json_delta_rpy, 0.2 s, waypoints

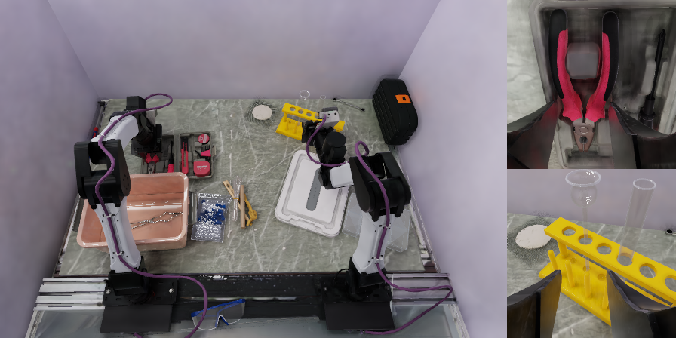R 519 -213 135, 98 18 -1, 18 -98 0, 44. L 460 343 34, 34 4 -94, 7 -100 -2, 51. Camera -166 9 965, 52 -3 -86, -2 -100 2

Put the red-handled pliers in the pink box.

{"right": {"rotation": {"roll": 0.0, "pitch": 0.1, "yaw": 0.0}}, "left": {"position": {"x": 0.1, "y": -1.2, "z": -4.9}, "rotation": {"roll": -0.5, "pitch": 0.5, "yaw": -0.1}, "grip": 0.12}}
